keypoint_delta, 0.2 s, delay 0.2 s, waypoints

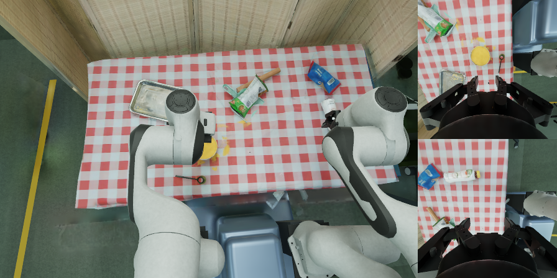R 400 870 260, -1 100 1, 6 1 -100, 85. L -70 901 267, -2 100 1, -2 1 -100, 45. Camera 1175, 0 96 29, 100 0 0

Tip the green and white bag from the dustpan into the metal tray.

L532530551490499503502501493
